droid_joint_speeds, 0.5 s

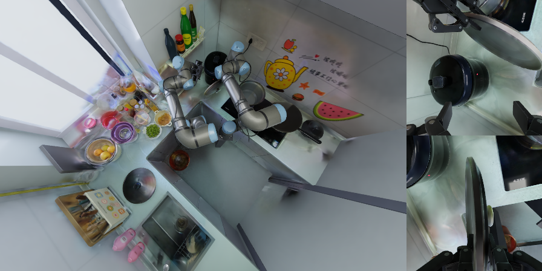R joints -66 -75 -104 -87 105 77, 389 -109 351, -3 24 -97, -79 -60 -12, 22. L joints -69 -58 -116 -75 56 131, 412 62 409, 46 -43 -78, -73 32 -61, 88. Camera -342 -3 1220, 25 3 -97, 4 -100 -2

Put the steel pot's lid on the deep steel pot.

[-0.16, -0.01, 0.11, -0.11, -0.01, 1.22, 1.00, -0.37, -0.17, 0.09, 0.09, 0.13, -1.66, 0.00]
